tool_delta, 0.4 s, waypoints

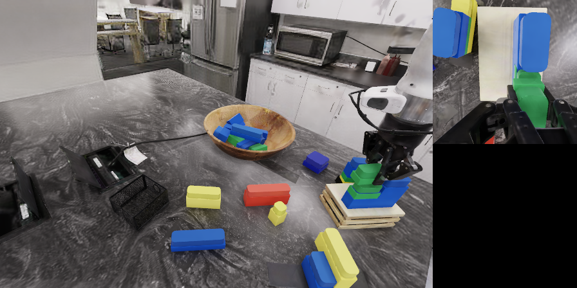R 399 337 364, 8 100 3, 7 2 -100, 32. Camera 496, 3 58 81, 100 -5 0

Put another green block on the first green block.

R503506499497499498468
